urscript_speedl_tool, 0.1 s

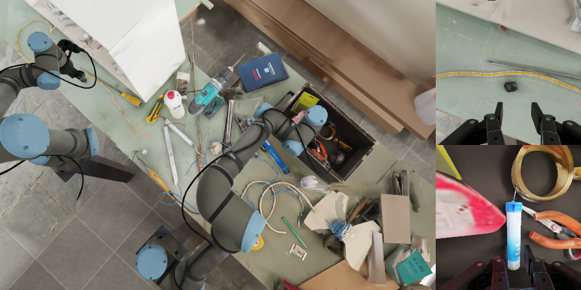R 379 1337 259, 13 98 -13, 71 -18 -68, 28. L -641 1295 552, 0 100 0, 93 0 -36, 45. Camera 1374, 0 98 18, 100 0 0

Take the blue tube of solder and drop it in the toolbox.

speedl(in_tool([0.000, 0.000, 0.000, 0.00, 0.00, 0.00]), a=5) # right
rq_move(161) # right
speedl(in_tool([0.000, 0.001, -0.019, 0.00, 0.00, 0.00]), a=5) # left
rq_move(126) # left
